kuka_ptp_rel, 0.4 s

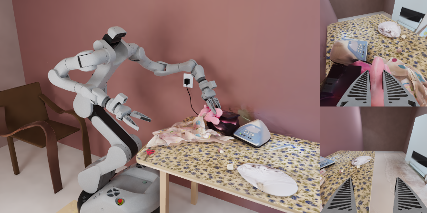R joints -127 4 9 -163 6 -17 5, 351 -270 252, 94 -3 -35, -3 -100 0, 119. L joints 41 56 1 -107 -36 59 -32, 612 310 170, 60 -37 -71, -52 -85 0, 36. Base. Camera 1071 -1541 887, -41 84 -34, 90 44 0

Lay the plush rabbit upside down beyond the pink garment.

L: PTP_REL {A1 1.19, A2 0.11, A3 -0.93, A4 -3.35, A5 -3.31, A6 2.48, A7 4.38}
L: GRIP(0.0)
